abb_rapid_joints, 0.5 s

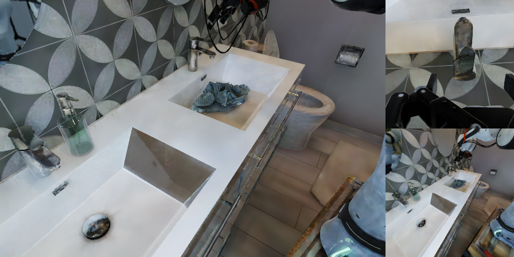R joints -5 23 -17 -88 30 135 -47, 752 -206 220, 49 10 -86, -21 98 0, 85. Camera 61 493 518, 58 -49 -65, -64 -77 1
MoveAbsJ [-4.6,22.6,-17.1,-88.2,30.4,134.8,-46.6], vmax, fine, tool0;
g_MoveTo 84.6;

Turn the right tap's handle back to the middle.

MoveAbsJ [-3.8,20.7,-17.4,-91.8,30.3,135.9,-46.6], vmax, fine, tool0;
